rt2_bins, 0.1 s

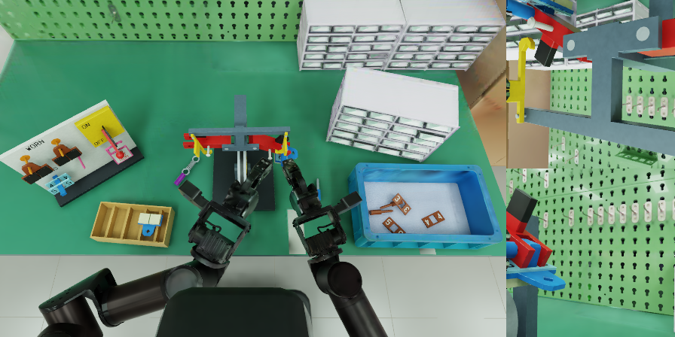R 508 -102 227, 92 39 0, 1 0 -100, 14. L 464 -40 317, 86 -51 0, 0 0 100, 0. Camera 138 -19 990, 43 1 -90, 2 -100 0

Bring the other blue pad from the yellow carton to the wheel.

0 128 135 121 128 128 128 230 127 129 128 128 128 128 255
